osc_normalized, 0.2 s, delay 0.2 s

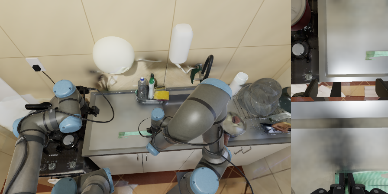R 362 -141 23, 0 0 -100, 0 100 0, 8. L 360 250 350, 17 0 -99, 0 -100 0, 88. Camera -90 -41 1146, 57 -4 -82, -7 -100 0

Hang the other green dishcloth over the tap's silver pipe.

[0.009, 0.085, 0.179, 0.000, 0.000, 0.000, 1.00, 0.000, 0.000, 0.000, 0.000, 0.000, 0.000, -1.00]
